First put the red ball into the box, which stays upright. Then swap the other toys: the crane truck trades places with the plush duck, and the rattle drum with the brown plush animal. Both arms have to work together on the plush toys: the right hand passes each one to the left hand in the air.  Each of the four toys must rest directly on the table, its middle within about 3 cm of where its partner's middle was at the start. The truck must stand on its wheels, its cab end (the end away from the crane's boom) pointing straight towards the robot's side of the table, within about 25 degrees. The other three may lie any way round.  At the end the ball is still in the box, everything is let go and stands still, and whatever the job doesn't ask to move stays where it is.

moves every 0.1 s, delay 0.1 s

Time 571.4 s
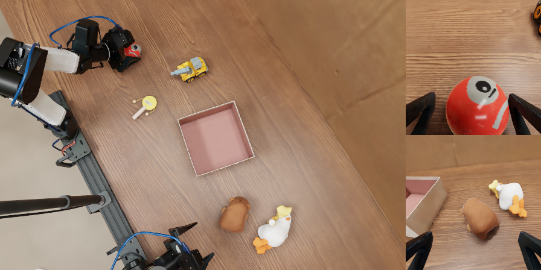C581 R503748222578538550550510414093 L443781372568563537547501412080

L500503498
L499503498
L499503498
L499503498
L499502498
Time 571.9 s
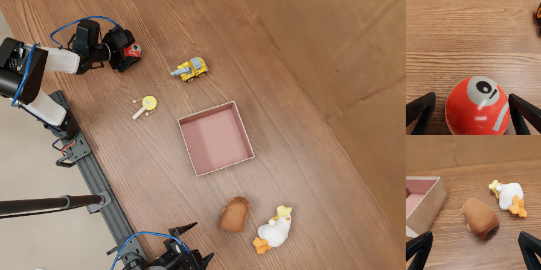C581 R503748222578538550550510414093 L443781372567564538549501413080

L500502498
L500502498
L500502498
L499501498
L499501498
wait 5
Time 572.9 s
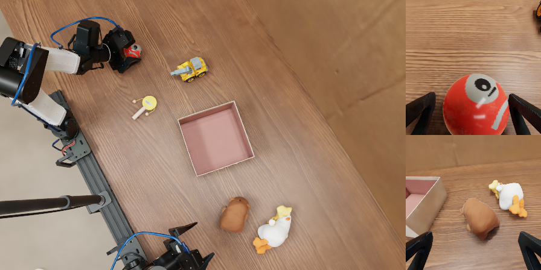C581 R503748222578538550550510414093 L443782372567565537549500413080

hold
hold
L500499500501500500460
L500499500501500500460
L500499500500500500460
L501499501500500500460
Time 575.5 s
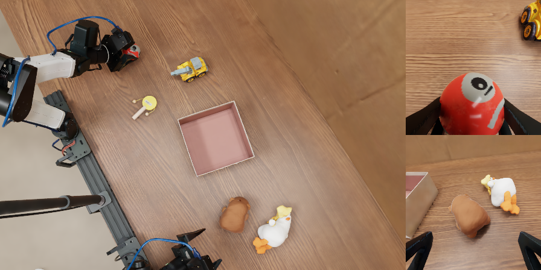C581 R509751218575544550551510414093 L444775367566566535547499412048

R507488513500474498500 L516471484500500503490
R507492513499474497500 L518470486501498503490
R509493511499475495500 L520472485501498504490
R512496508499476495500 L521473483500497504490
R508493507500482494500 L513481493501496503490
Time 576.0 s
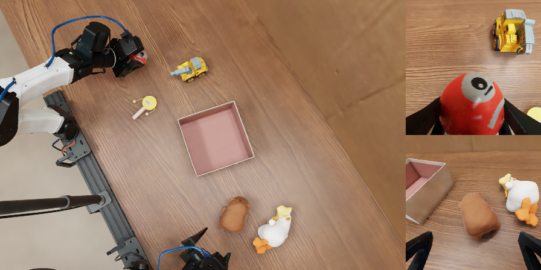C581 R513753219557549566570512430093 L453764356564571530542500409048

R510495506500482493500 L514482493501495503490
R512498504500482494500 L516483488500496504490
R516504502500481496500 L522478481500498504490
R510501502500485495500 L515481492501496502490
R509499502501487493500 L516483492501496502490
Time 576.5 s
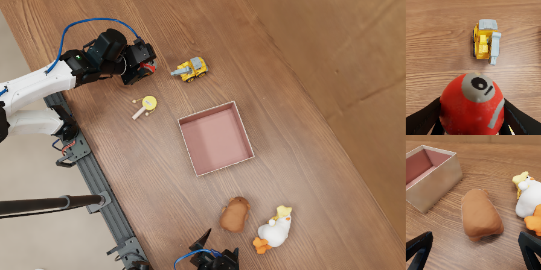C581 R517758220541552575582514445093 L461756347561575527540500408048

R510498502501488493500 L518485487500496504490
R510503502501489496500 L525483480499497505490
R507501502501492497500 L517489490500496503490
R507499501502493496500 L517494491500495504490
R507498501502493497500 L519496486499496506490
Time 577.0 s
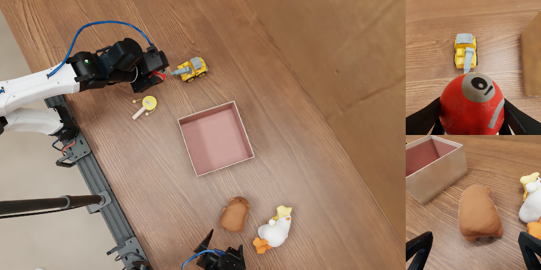C581 R519761220534552578588511455093 L469749339559577525538501408048

R508500501502493498500 L527493479499498506490
R506498501502495498500 L519495489500496504490
R505497501503496497500 L519498489500496504490
R505496501503496498500 L521500484499496506490
R505497501503497499500 L529500477499498506490
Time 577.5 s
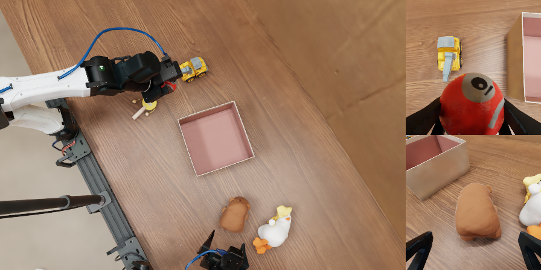C581 R521763220529553580591509461093 L478747329552582522537501407048

R505496500503498499500 L520501487500497504490
R504495500503498499500 L520503488500496504490
R504494501503499499500 L522506484500497505490
R504494501503499499500 L530507477499498506490
R503494501504499499500 L520507486500498505490
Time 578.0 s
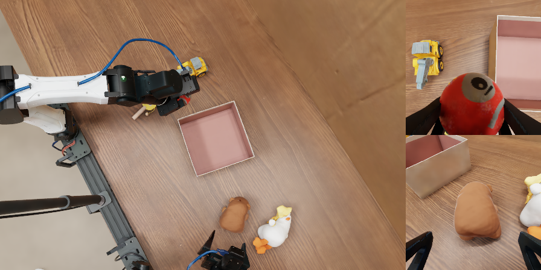C581 R521763220528553580592509462093 L488746319547586518535501406048

R503494501504499499500 L521509487500497504490
R503495501503499499500 L523511484500497505490
R502497501 L529514476499499506490
L520514485500498505490
L520515486500498504490
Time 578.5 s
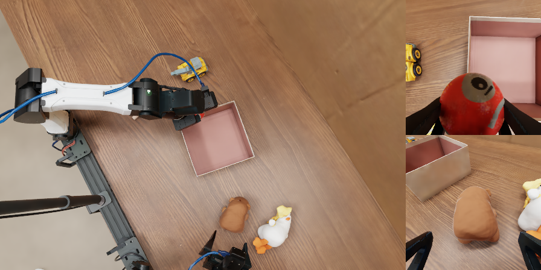C581 R522762220527550582593509464093 L498749308542590515533500406048

L522517484500498505490
L528521477500499506490
L527528476500499507490
L526531478500499506490
L521529484500499505490
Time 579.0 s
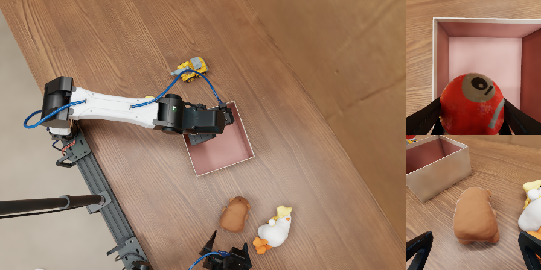C581 R522762220527550582593509464093 L507754298536592512532500405048

L514534490500499504490
L510540494501498503490
L507543497
L499546500501499504490
L492547503502499506490
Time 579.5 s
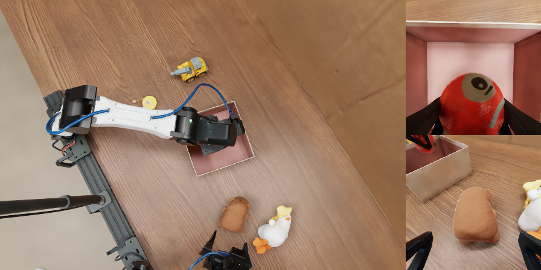C581 R522762220527550582593509464093 L515762293537592511532498405048

L491538504502499506490
L491534504502499506490
L493532504502499505490
L492533504502499505490
L491534504502499505490
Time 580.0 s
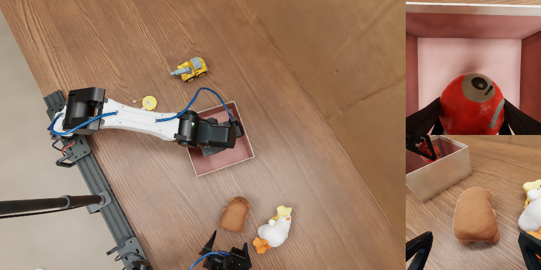C581 R522762220527550582593509464093 L515771293537592511532498405048

L491532504502499505490
L491530504502499505490
L491530504502499506490
L491530504502499506490
L491528504502499505490
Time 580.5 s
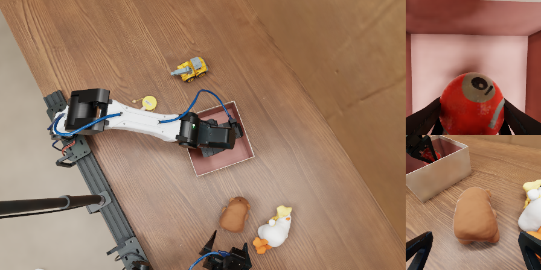C581 R522762220527550582593509464093 L515775293536593511532498405048

L491524504502499505490
L491522505502499505490
L491521504502499505490
L491521504502499505490
L491521504502499505490
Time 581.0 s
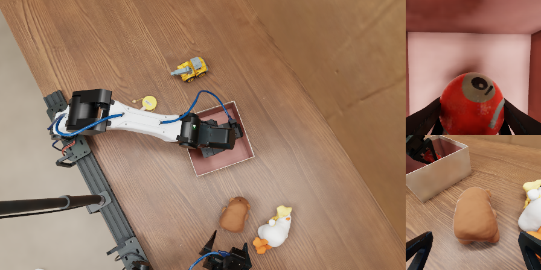C581 R522762220527550582593509464093 L514776293536593511532499405048

L492518504502499504490
L496510504
L499502503
L501499502
hold
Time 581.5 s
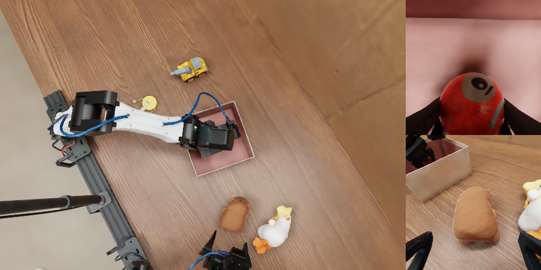C581 R522762220527550582593509464093 L512781294532594512532501405048

hold
hold
R502511508 L500500500500500500532
R505522517 L500500500500500500532
R501533524500500505500 L500499500500500500525
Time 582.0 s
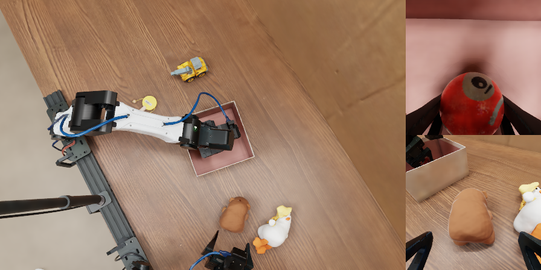C581 R524762220529549582593506464093 L512781294532594513533502405053

R492541528501501512500
R491537523501502512500
R490531519501503512500
R490525513501503510500 L499485500
R490520511501503509500 L497470499
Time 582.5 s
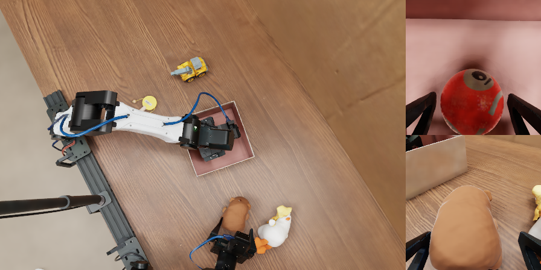C581 R528772229529549582594503466093 L512781294532594513533502405078

R490516508500502508500 L500463498
R489514506500502507500 L508446497499501493500
R490512505500501506500 L510434496498501491500
R489511505500501506500 L510438495498501490500
R489509504500500505500 L507442494497505489500
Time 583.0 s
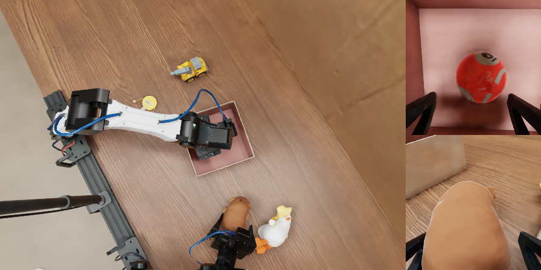C581 R528776232529549582593506464093 L508774294525596513533505406078

R490508503500500504500 L499448494497509490500
R489507503500500504500 L490454493496516489500
R489507503500500504500 L483461492495522488500
R490507503500500504500 L478470492494526489500
R492505502 L478475492494528490500
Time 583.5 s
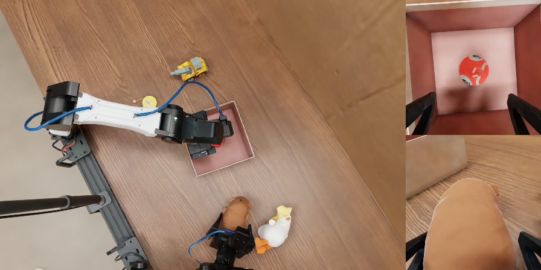C581 R527777232528550582593508464093 L506760293538592509524500403078

R496503501 L477476493494528490500
R497502501 L477475491494529490500
L477474490494530489500
L479474489494530488500
L478475489494531487500
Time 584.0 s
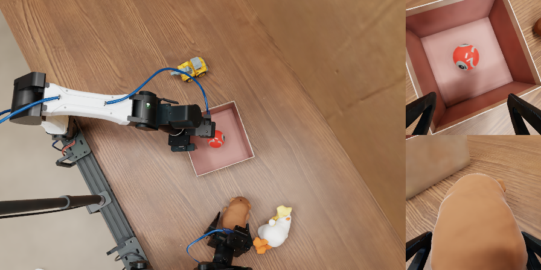C581 R526778233527551582593510463093 L496753293548587489492493401078

L478475488494531487500
L477474487494531486500
L477473486493531486500
L476474486493532486500
L475474486493532486500
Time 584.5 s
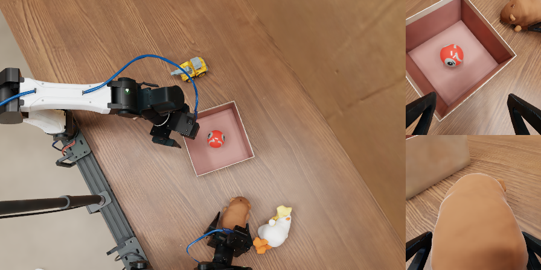C581 R526778233527551582593510463093 L488748292551580469461490408078

L474475485493532485500
L474473485493532484500
L475473486493530483500
L479474486493527483500
L483475487494524484500
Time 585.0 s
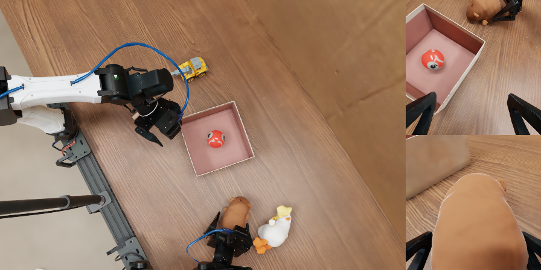C581 R525778233527551582593510463093 L478743291546573449434490426078

L488479488495518487500
L492478490495516487500
L492478492495514488500
L493477493495513488500
L495476494495513488500
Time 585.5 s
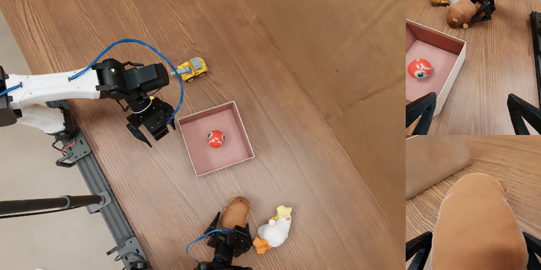C581 R525778233527551582593510463093 L473741289540568439421491439078

L496475494495512488500
L498475495495511487500
L501478495496509489500
L503480495496507490500
L504482496496505491500
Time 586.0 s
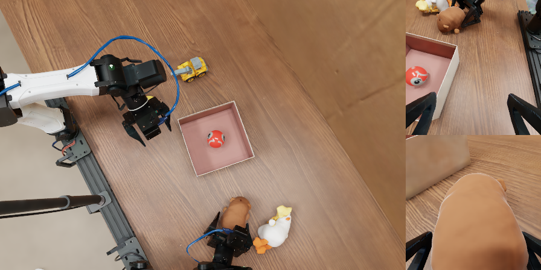C581 R525778233527551582593510463093 L470739289537566434416494447078

L504484496496503493500
L503484497496503494500
L502485496495503495500
L503486497496502495500
L502491498497501496500
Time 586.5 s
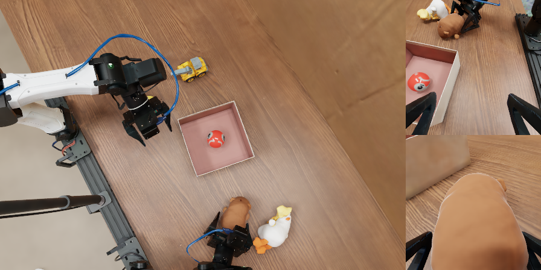C581 R525778233527551582593510463093 L471736288538563432414498449078

L501495499
L500497499
hold
hold
hold
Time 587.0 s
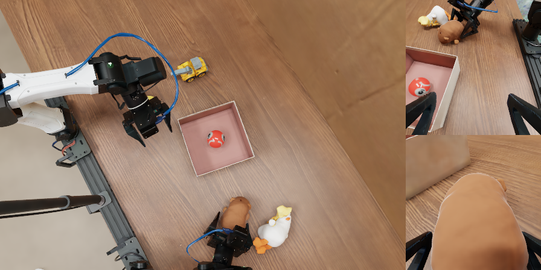C581 R525778233527551582593510463093 L471735288539560430413498450078

R500500500500500500460
R500500500500500500460
R500500500500500500460
R500500500500500500460
R500500500500500500460
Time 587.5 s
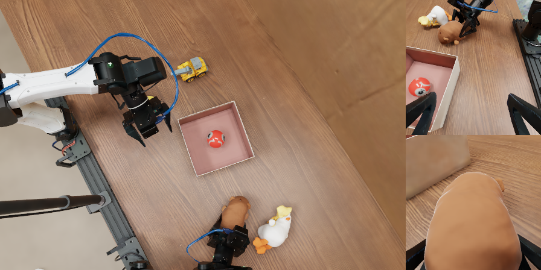C581 R525778233527551582593510464072 L471735288539560430413498450078

R500500500500500500460
hold
hold
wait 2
R498485500 L500501501501500501514
R495470501500499499490 L500501501501500501514
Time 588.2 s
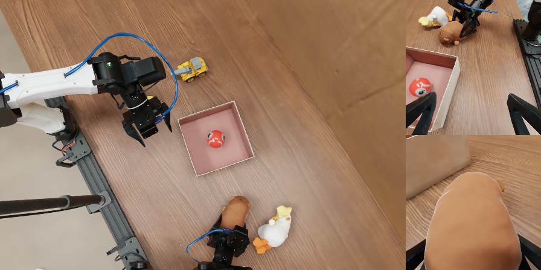C581 R525778233527551582593510464072 L471734288539560430413499450078

R496462502500498497490 L500501501501500500507
R501454508500495493490
R503452514499492492490
R505447517499491490490
R504447520499489489490
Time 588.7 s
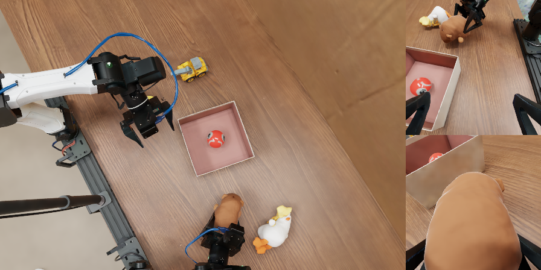C581 R519767235518554582593517468072 L471734288539560431413499450091

R500449523499488489490
R499451525499487489490
R501460518500490489490
R499462519500490489490
R493462522499488491490
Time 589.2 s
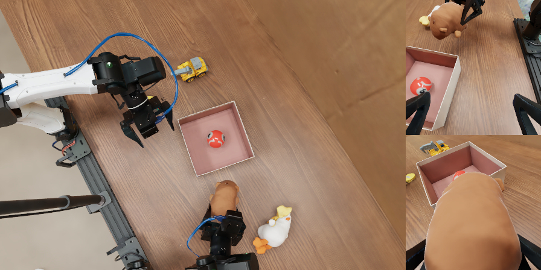C581 R516754243508554584597514482072 L471734288539561431413499450091

R489457527499485490490
R496462519501490489490
R493466520501489489490
R485469523500486491490
R482468526500484490490
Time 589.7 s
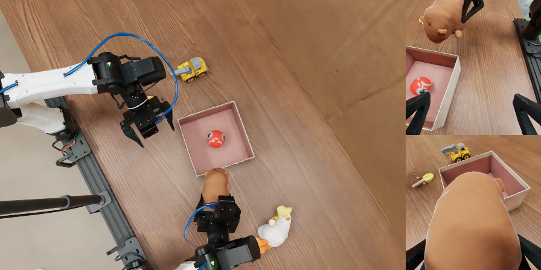C581 R509745253494557582599512500072 L471734288539561431413499450091

R480473526501483489490
R476480526501483490490
R478485523501484492490
R476491521500484492490
R475497520500484492490
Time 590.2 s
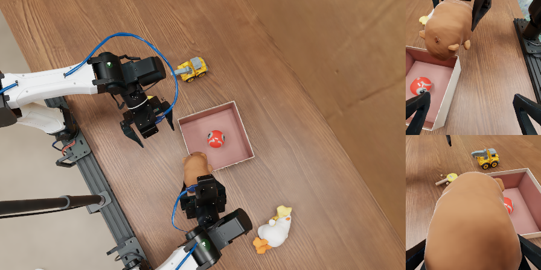C581 R496741263477558578597506524072 L471734288539561431413499450091

R474500519501484493490
R486497512501490494490
R489500508501492495490
R490501507502493495490
R488504508502492495490
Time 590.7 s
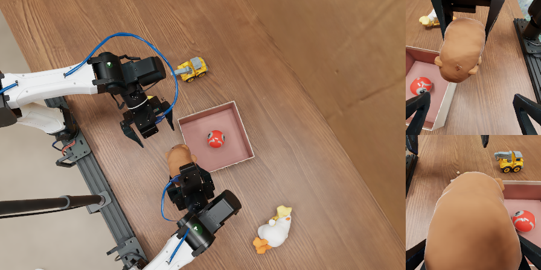C581 R487743268467560573592502540072 L471734288539561431413499450091

R488506506501493496490
R489507504500494498490
R492506503500496498490
R494505502500496498490
R493504502500496498490
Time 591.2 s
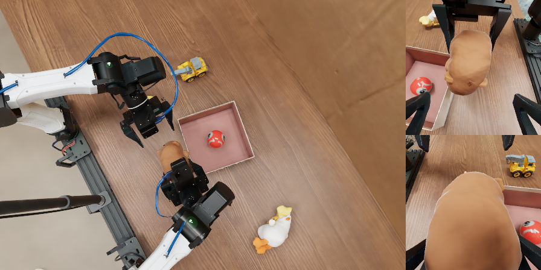C581 R482745270463561570588500547072 L471734288539561431413499450091

R493504502500496498490
R493504502500496498490
R496503501501497498490
R499502501
hold
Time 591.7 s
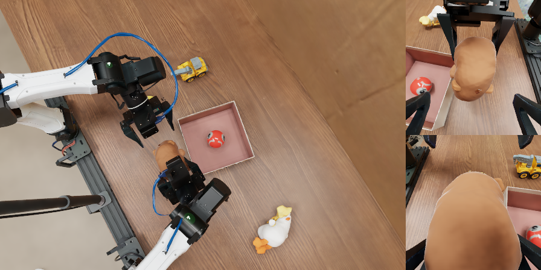C581 R479747271460561568586499550072 L471734288539561431413499450091

hold
hold
hold
L504509492499501501500
L508516485
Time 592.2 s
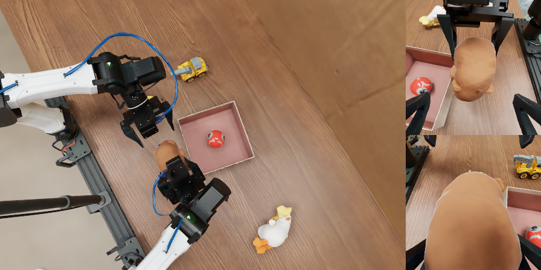C581 R480747271461561568586498551072 L471735288540560431413499450091

L509520482498501503500
L505516487498499506500
L505514490498498506500
L506513490499498505500
L506514489499498505500
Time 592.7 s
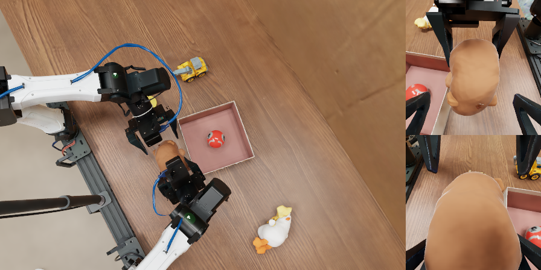C581 R480747271461561568586498551072 L473739283539560430412501452091

L506514491499498505500
L505513492499498505500
L505512493499498505500
L504512493499498504500
L504512493499498504500
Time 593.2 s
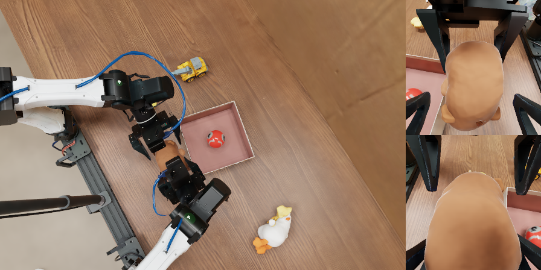C581 R480747271461561568586498551072 L475742279538559429412500452091

L503510494500498504500
L503508496500498504500
L503507498500498504500
L502506499499498503500
L502506498499499503500
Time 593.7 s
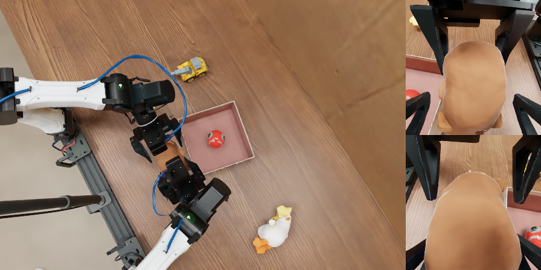C581 R480747271461561568586498551072 L476743278538560430413499452091

L502506498500499503500
L502504498
L502502500
hold
hold
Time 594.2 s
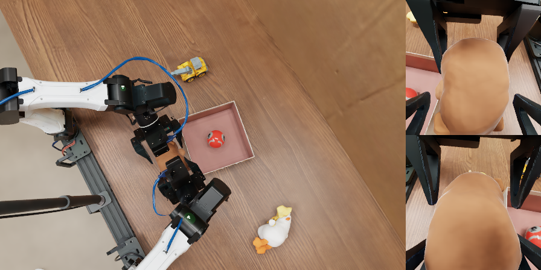C581 R480747271461561568586498551072 L476745278537561430413496451091

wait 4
L501498500
hold
hold
L501498500500500499460
L501498500500500499460
L501498500500500500460
L500498500499500500460
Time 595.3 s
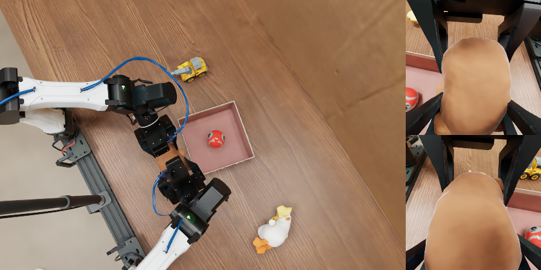C581 R480747271461561568586498551072 L476745278537561430413496451057

L500498500499500500460
L500499500499500500460
hold
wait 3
R500499500500500500522
R500499500500500500522
